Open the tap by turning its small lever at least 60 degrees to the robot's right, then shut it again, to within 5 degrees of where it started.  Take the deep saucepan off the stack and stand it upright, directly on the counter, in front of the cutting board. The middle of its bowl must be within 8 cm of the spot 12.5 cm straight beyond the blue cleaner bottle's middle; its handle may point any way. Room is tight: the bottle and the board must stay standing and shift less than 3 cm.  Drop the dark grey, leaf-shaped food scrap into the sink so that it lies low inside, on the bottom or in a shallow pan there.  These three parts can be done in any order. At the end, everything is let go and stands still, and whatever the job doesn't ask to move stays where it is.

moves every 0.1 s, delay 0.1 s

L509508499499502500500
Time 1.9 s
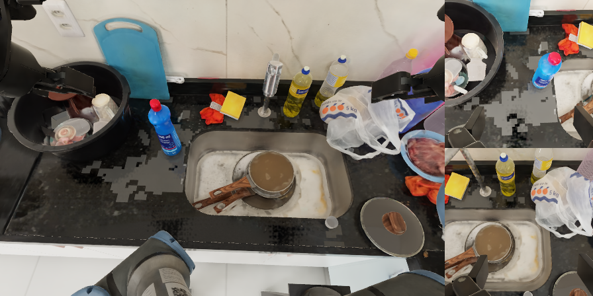C561 R578588324502588547600499496088 L427590332506588547600497492087

L518515498499503501500
L533529495498506501495
L542536494497508502495
L552545492496510502491
L556548492496511503500
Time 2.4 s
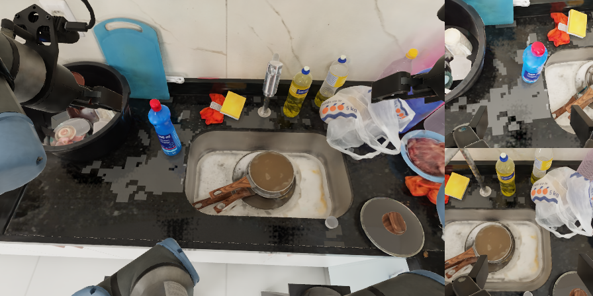C561 R578588324502588547600499496088 L439600331508590543599498484082

L558551492496511502492
L558551492495512502500
L558552492495511502492
L558551492495511503500
L558552492495511503492
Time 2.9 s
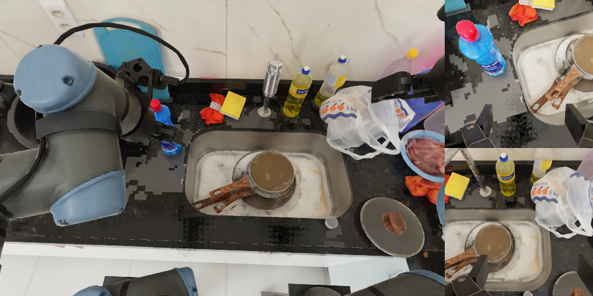C561 R578588324502588547600499496088 L465623327512593535594500467072

L558551491495511502500
L558552491496511502492
L558552491496511502500
L558552492495512503492
L558551492495511503500
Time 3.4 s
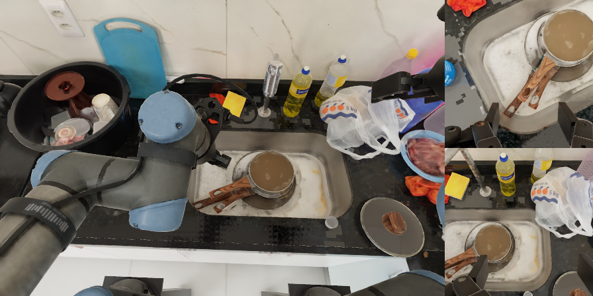C561 R578588324502588547600499496088 L492647323514595527587501450061

L558551495495511503492
L558549498495510503500
L558549502494510504493
L558548503495509504500
L558548507495509505493
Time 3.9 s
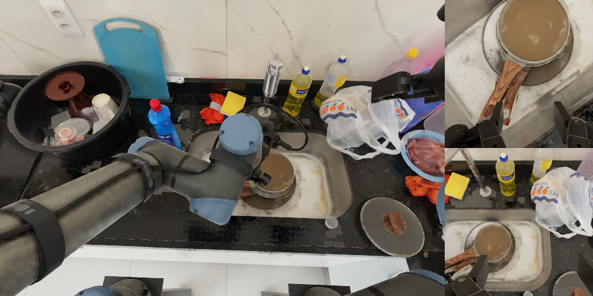C561 R578588324502588547600499496088 L519670321512598516577501436051

L558549508494508505500
L558548511493508506494
L557548511493507506500
L552542513494506506495
L545538512495505505500
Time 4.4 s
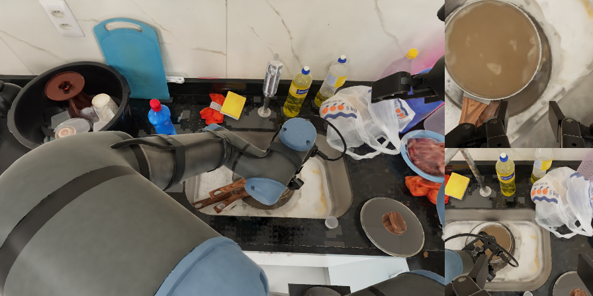C561 R578588324502588547600499496088 L545692325505600505569500427043

L533527510496504504500
L524520507497503503500
L511509504
L505504501
hold
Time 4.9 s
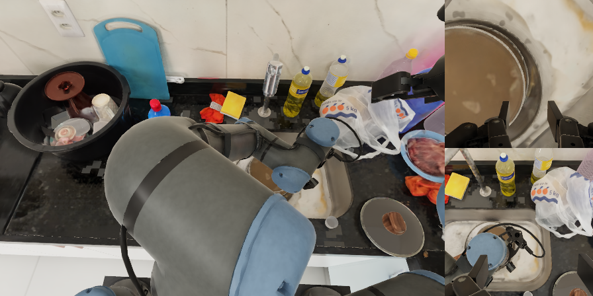C561 R578588324502588547600499496088 L558702329500600500565500424041

hold
L500509501
L500519501
L500530502
L499536502
L499536501500500500490
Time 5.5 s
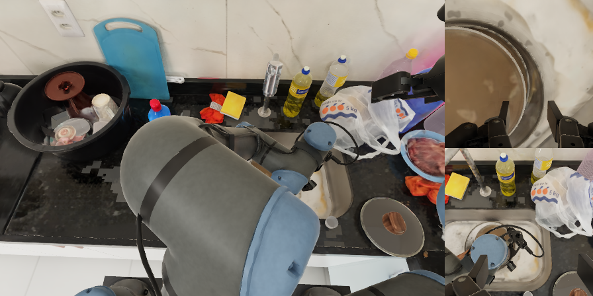C561 R578588324502588547600499496088 L558709330500600500565500424041

L499533500500500500490
L499526499500500500484
L498522499500500500494
L499512500500500500470
L499506499500500500476
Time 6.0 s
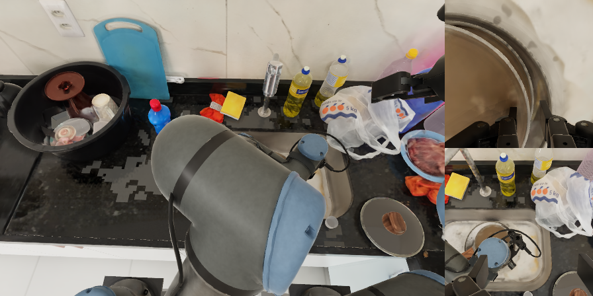C561 R578588324502588547600499496088 L558721330500600500565500424023

L499501500500500500478
L500501500500500500494
L500501499499500500494
L500501499499500500494
hold
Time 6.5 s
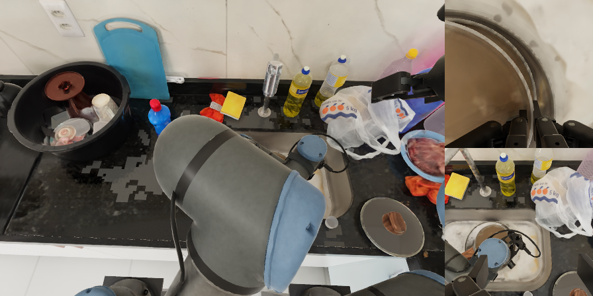C561 R578588324502588547600499496088 L558722330500600500565500424006

hold
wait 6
L500495500502500504494
L500490500504500508494
L499478501507501512494
L499470501507502512500
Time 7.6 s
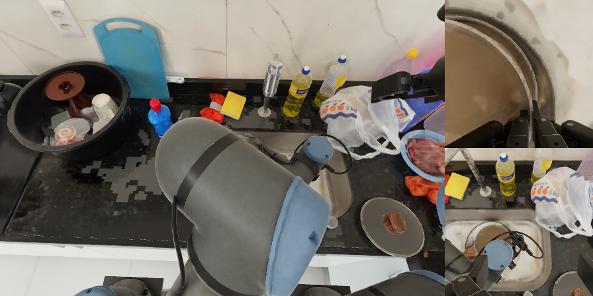C561 R578588324502588547600499496088 L557720330493600503565507424004

L497457499505504508500
L496450495503506503500
L493453488501508499497
L491463481500508500497
L492476482500507500497
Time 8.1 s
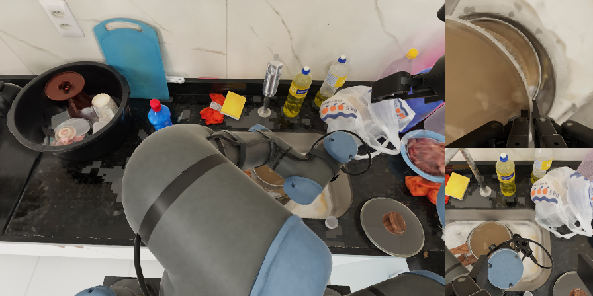C561 R578588324502588547600499496088 L555702327485598510557516420004

L495481486500505500497
L497490494
L499495497
hold
hold
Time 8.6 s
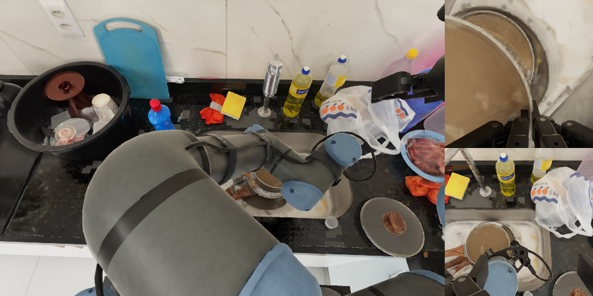C561 R578588324502588547600499496088 L553696323486598510553516417004

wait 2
L493494501500505500497
L486488503500509500497
L475479505500516500497
L469474506501520500497
L456466509501526500497
L447461512500529500497
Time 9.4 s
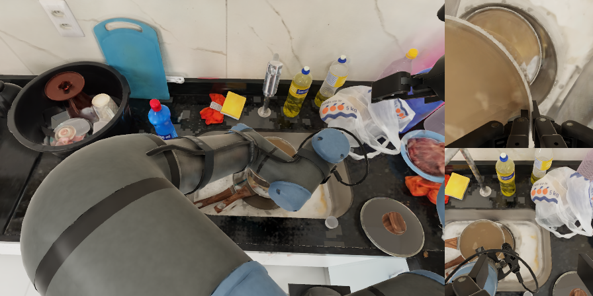C561 R578588324502588547600499496088 L543688324488598513533516407004

L439458516500529500497
L437459518500527500497
L434464522500521500497
L433468525500517500497
L432475530500511500497
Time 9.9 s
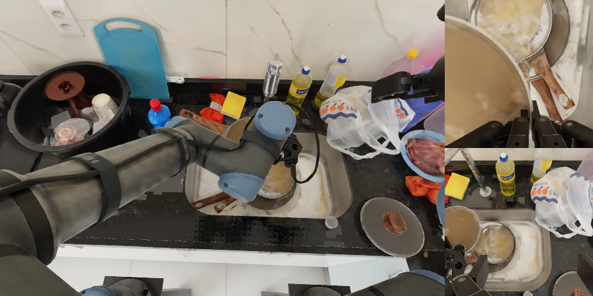C561 R578588324502588547600499496088 L515671332495598517493516402004

L433478533500507500497
L439483541500496500497
L445486546500488500497
L465491552500477500497
L481496551500471500497
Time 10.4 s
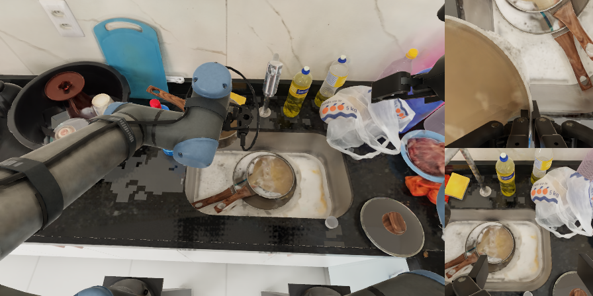C561 R578588324502588547600499496088 L488662350494598516495516401004

L497499548500466500497
L500499545500466500497
L501499542500466500497
L500499541500467500497
L492498538500467500497
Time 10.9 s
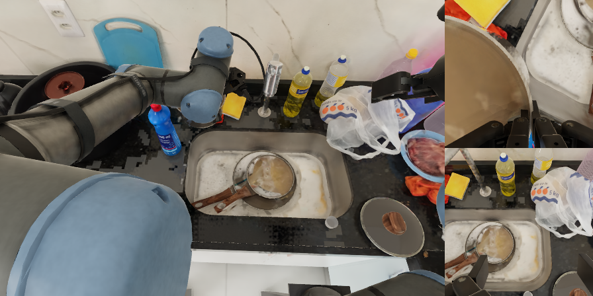C561 R578588324502588547600499496088 L486661371487599511546516412004

L485498536500466500497
L476501532500466500497
L472504529500466501497
L470512524500468501497
L471517521500469501497
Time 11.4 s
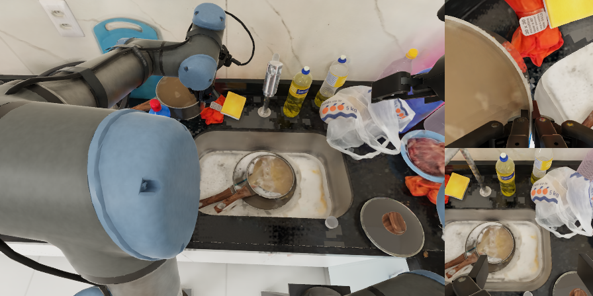C561 R578588324502588547600499496088 L477662385483598503584516448004

L476523514500476500497
L481524511500481500497
L489527505500489500497
L494529501500493500497
L497524499
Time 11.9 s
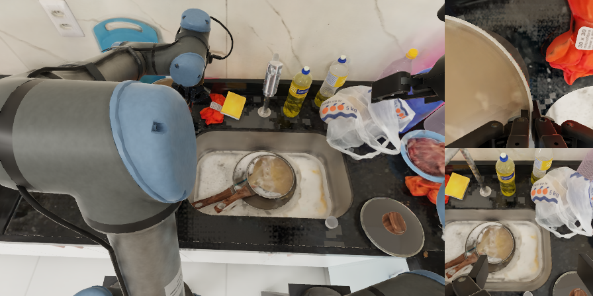C561 R578588324502588547600499496088 L469672391483598498596517478004

L498520499
L499515499
L499515499
L499510499
L499506500
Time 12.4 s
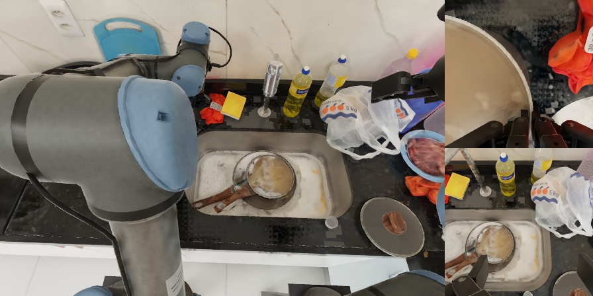C561 R578588324502588547600499496088 L468680390483598498596517479004

hold
hold
hold
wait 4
L500500500500500500526
L500499500500500500526
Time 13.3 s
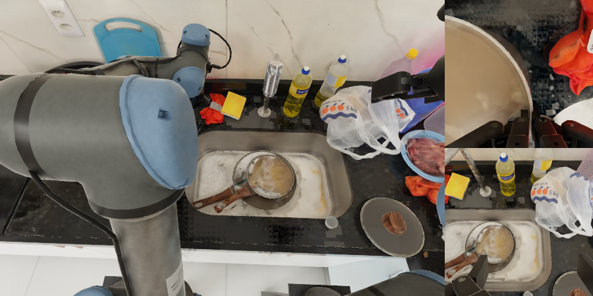C561 R578588324502588547600499496088 L468680390483598497596517479004

L501496500500500500526
L502493500500500500512
L504482501
L505472501
L498455502
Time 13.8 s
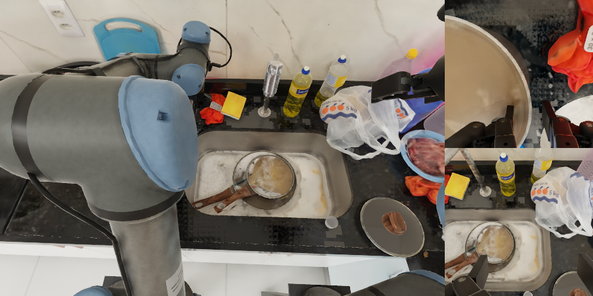C561 R578588324502588547600499496088 L468677390483598497596516479030

L491444502
L480440503
L474443502
L476457501
L482467501
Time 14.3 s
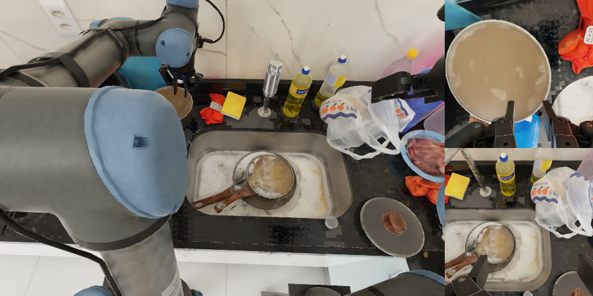C561 R578588324502588547600499496088 L462654391483598497596516479030

L492484500
L496492501
L500498500
L500498500
L500498500
L500498500
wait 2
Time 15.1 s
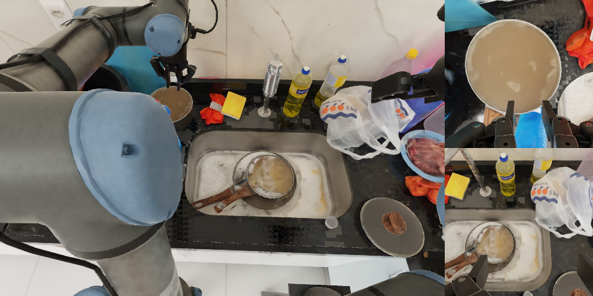C561 R578588324502588547600499496088 L458649391483598497596516479030

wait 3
R491499508495502501495
R481497515491503502495
R464495528482505503484
R455493535478507504489
R445494544472509504479
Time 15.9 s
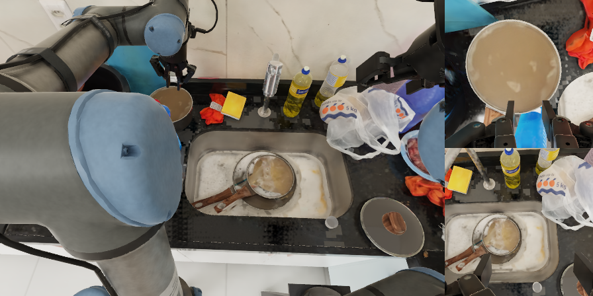C561 R569587331502594534600501492076 L458648391483598497596516479030

R442495547471510505490
R439500549470510505484
R439503548470510505494
R445508543473508505492
R451509539476507504500
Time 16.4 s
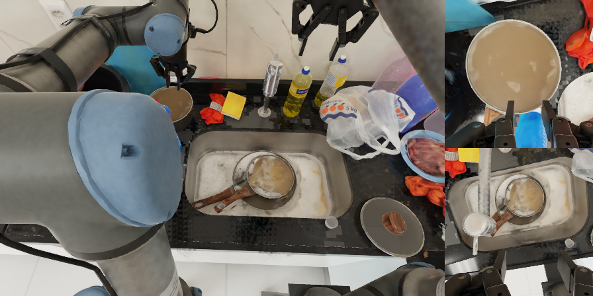C561 R543586353495599488597502476055 L458648391483598497596516479030

R465509528483505503500
R474507521487504502500
R488504509494502501500
R495502505
hold
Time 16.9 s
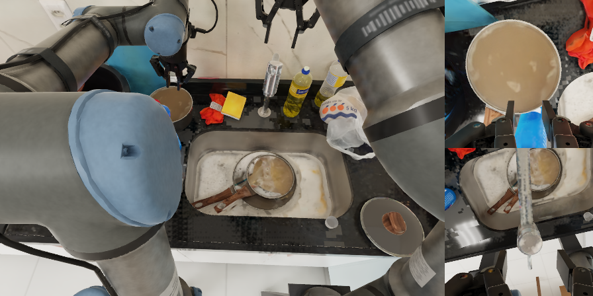C561 R530589363490594467595499469053 L458648391483598497596517479030

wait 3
R499509497
R498517494
R498523491500500500495
R497522491500500500495
R497520492500500500492
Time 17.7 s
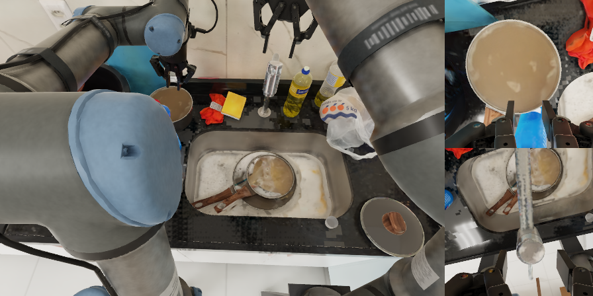C561 R529595361490594467595499469050 L458648391483598497596517479030

R497517493
R499509496500500501460
R500503497500500501460
R500499499500500500460
R500499499500500500465
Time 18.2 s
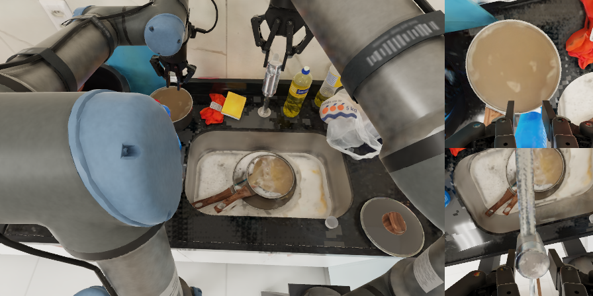C561 R528601359490594466595500469035 L458648391483598497596517479030

R501499499500500500465
R500499499500500500465
hold
hold
hold
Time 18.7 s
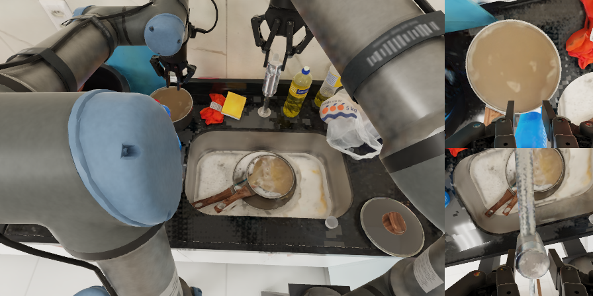C561 R528601359490594467595499469035 L458648391483598497596517479030

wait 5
R500499499501496502490
R500500499501491503490
R500500499502480507490
R500499499503472510490
R500500499504462514490
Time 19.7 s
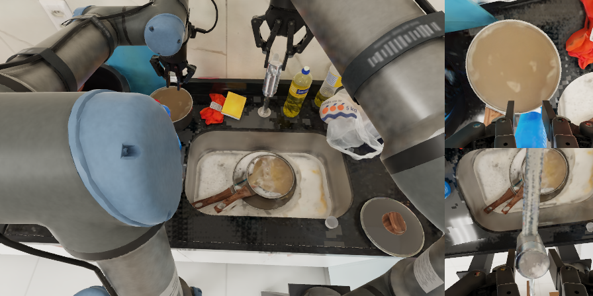C561 R528601359490594467599505485035 L458648391483598497596517479030

R500500499504458515490
R500500499505454516490
R500500500505454516490
R500500500504459515490
R500500500503464513490
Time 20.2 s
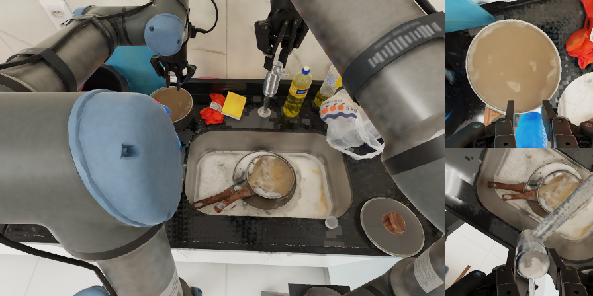C561 R528600359490594467582527551035 L458648391483598497596517479030

R500500500503475509490
R500500500502482506490
R500500500501492503490
R500500500500497501490
hold
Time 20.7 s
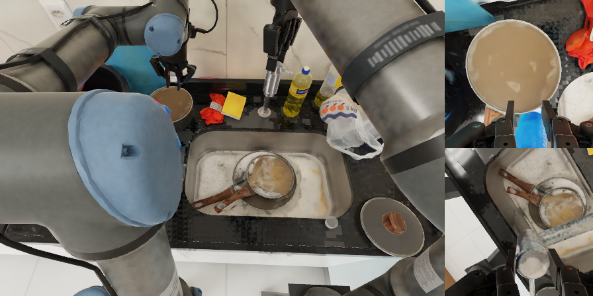C561 R528600359490594467557533575035 L458648391483598497596517479030

hold
R500500500500504499490
R500500500499509497490
R500500500498520493490
R500500500497528490490
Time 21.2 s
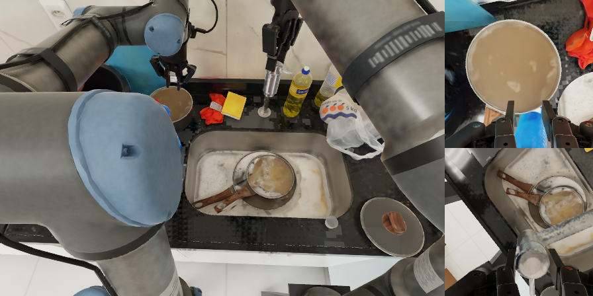C561 R528600359490594467564532570035 L458648391483598497596517479030

R500500500496538486490
R500500500495543485490
R500500500495546484490
R500500500495545484490
R499500500495541486490
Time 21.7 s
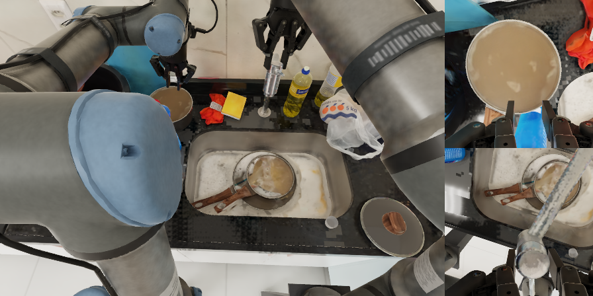C561 R529600359490594467598516515035 L458648391483598497596517479030

R499500500496536487490
R499500500497526491490
R499500500498518494490
R499500499499508498490
hold
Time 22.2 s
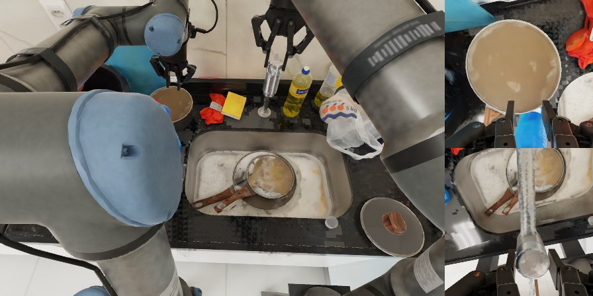C561 R529600359490594467595500470035 L458648391483598497596517479030

R500499500500500500515
R500499500500500500515
R500499500500500500515
R500500500500500500509
hold
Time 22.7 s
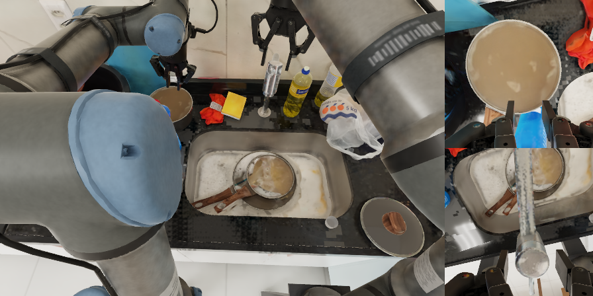C561 R529600359490594467595499468050 L458648391483598497596517479030

hold
R501489504
R502478508
R511472509502499500500
R519474507503499499500
R542489497508498498500
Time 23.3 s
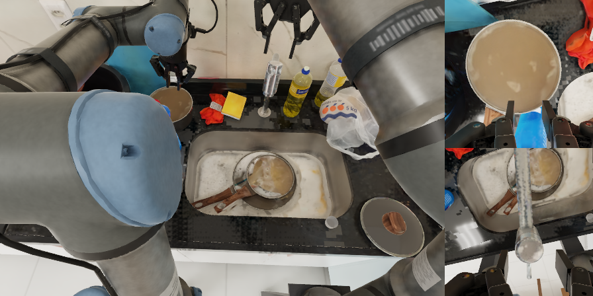C561 R531593362490594468595500469050 L458648391483598497596517479030

R558503489512497497500
R565520483516496497500
R559524485516496497500
R543536489517497497500
R531545493517497496500
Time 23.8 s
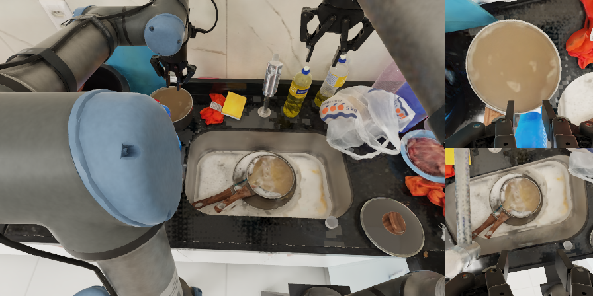C561 R555597357495599488597502474050 L458648391483598497596517479030

R512559498517496496493
R502566501517496496493
R493573504517496496489
R491573504518496496495
R490575505517496496492
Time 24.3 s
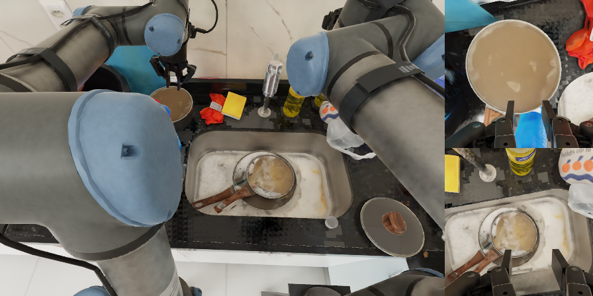C561 R559626357501599516598502480041 L458648391483598497596517479030

R490574504517496497500
R490574505517496497492
R490575506517496496500
R491569511514496497494
R492563515511496497500
